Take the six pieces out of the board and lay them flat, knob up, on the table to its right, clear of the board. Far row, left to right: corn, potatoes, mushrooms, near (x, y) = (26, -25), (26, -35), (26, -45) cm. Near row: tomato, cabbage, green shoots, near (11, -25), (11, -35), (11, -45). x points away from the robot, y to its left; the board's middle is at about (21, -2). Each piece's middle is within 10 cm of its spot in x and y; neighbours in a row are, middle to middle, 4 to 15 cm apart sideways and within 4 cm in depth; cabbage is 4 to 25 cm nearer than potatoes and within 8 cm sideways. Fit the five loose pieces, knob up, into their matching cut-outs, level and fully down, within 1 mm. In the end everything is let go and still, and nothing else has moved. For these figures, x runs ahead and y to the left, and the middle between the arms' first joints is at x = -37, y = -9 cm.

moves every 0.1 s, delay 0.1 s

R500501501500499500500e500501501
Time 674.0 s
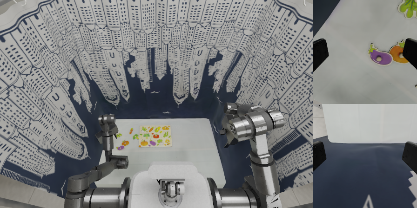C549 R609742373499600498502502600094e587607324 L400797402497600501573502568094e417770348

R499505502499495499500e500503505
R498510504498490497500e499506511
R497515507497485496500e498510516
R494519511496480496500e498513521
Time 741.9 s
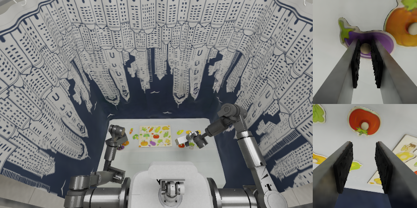C549 R549803403489594532406500467026e603663373 L416818396500600500587500549012e411781333

L501490500500500500505
L501487500
L500487501
L500490501
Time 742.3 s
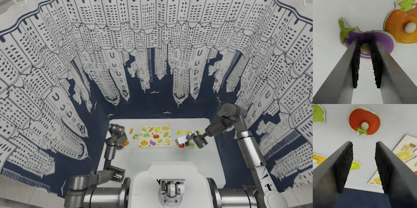C549 R549803403489594532406500467026e603663373 L415814396500600500587500549012e411780335

L500496500
Le495500500
hold
hold
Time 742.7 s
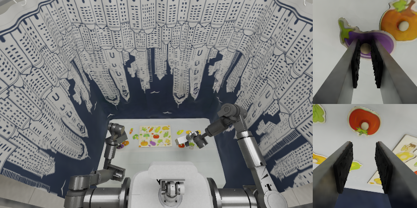C549 R549803403489594532406500467026e603663373 L416812396500600500587500549012e411780336

hold
L509500504500503500500e502498503
L533502513499512499500e510493511
L562502521499523498500e521486520
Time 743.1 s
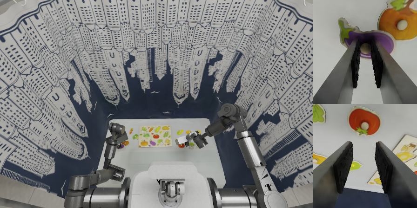C549 R549803403489594532406500467026e603663373 L419813397500600499590500544012e412778338

L584500524499531498500e530480526
L596499521498535499500e536473530
L596497515499535501500e538469530
L587496508500533502500e536468526
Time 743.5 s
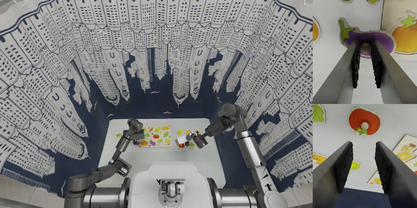C549 R549803403489594532406500467026e603663373 L455813406500600497600499498012e424770348

L571497502500528503500e533470521
L551497500500521504500e526475515
L529498499500512503500e516484509
L510499500500504501500e505494503
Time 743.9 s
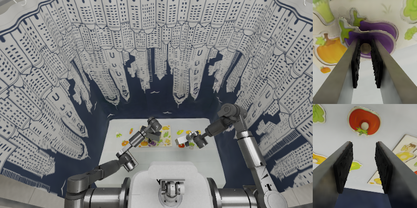C549 R549803403489594532406500467026e603664373 L483812406495600497592503461012e437759355

hold
hold
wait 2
L500502501e501502498
L499507503e504503496
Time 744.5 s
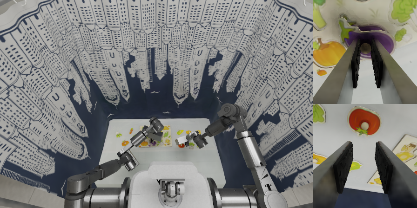C549 R549803403489594532406500467026e603664373 L485812407494600498591504459012e439757356

L499509503e504504495
L500505501e502502497
hold
hold
